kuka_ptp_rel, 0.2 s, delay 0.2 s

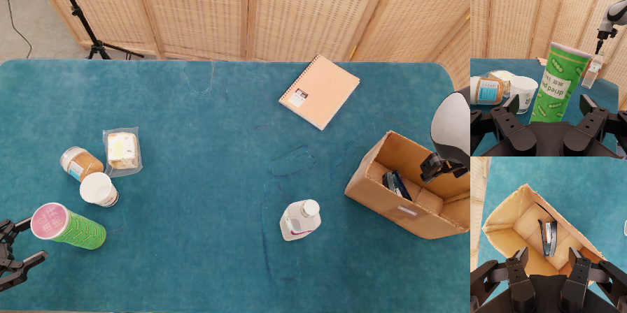R joints -18 4 -1 -128 -3 127 102, 484 -426 210, -8 -2 -100, -27 96 0, 58. L joints 56 21 10 -149 -63 90 111, 294 376 133, 61 -78 -14, -73 -62 29, 84. Camera 232 -39 823, 38 4 -93, 10 -100 0

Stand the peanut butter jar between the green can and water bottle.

R: GRIP(58.3)
L: PTP_REL {A1 -5.39, A2 -1.50, A3 -1.03, A4 3.64, A5 2.96, A6 6.72, A7 -22.78}
L: GRIP(84.5)
